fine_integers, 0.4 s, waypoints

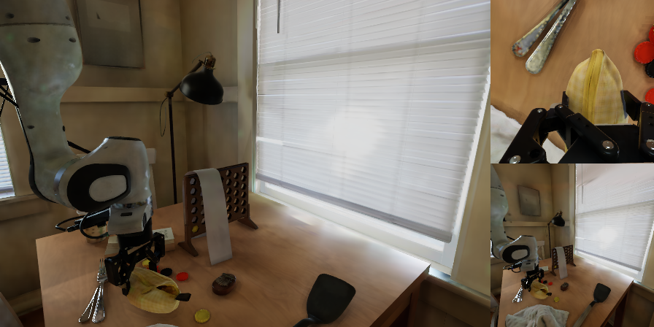R 399 53 47, 1 0 -100, 97 24 0, 72. Camera 178 -512 470, 69 68 -23, 70 -71 0
39865,5290,4698,19401,24651,37,7195

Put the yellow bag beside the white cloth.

39458,5236,4658,19354,24777,-57,3262
